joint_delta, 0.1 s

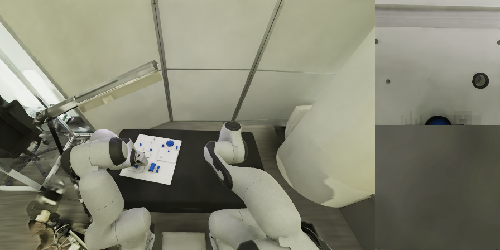R joints 1 -38 1 -159 1 121 45, 332 -240 307, 1 0 -100, 2 -100 0, 78. L joints 15 22 -3 -143 3 161 67, 437 337 35, -7 -2 -100, -21 -98 4, 16. Camera -121 -32 1116, 66 -2 -75, -3 -100 0

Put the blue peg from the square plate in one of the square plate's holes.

R500500500500500500500501 L488495513465513570492484
